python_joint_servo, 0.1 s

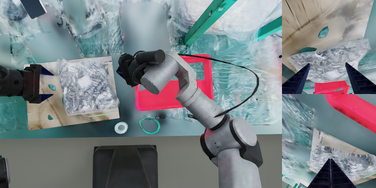R joints -58 -28 46 -76 -62 63 18, 454 23 102, 22 41 -89, -84 -38 -38, 3. L joints -28 39 4 -78 58 95 1, 397 296 88, 8 -34 -94, 100 -2 10, 77. Camera 303 3 849, 8 -10 -99, 0 -100 10
right.servo_j([-1.004, -0.481, 0.808, -1.330, -1.086, 1.103, 0.307])
right.gripper.move(0.003)
left.servo_j([-0.488, 0.673, 0.078, -1.358, 1.019, 1.665, 0.016])
left.gripper.move(0.077)

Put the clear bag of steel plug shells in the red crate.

right.servo_j([-0.989, -0.462, 0.806, -1.334, -1.051, 1.072, 0.364])
right.gripper.move(0.002)
left.servo_j([-0.466, 0.688, 0.071, -1.363, 1.063, 1.631, -0.036])
left.gripper.move(0.076)
